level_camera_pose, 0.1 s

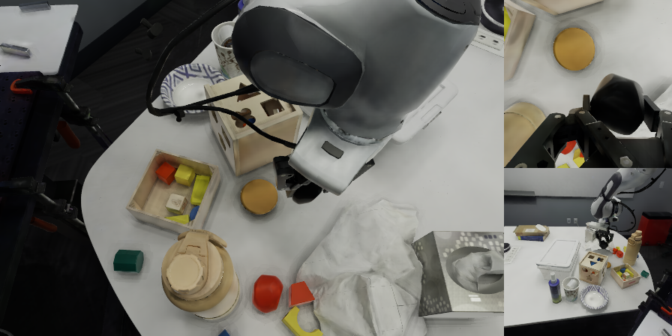R 88 475 211, -11 99 1, 98 11 18, 57. Camera 612, 0 89 46, 100 0 0
R522619303489599501598511518057

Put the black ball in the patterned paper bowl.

R515607312487599500598513513018
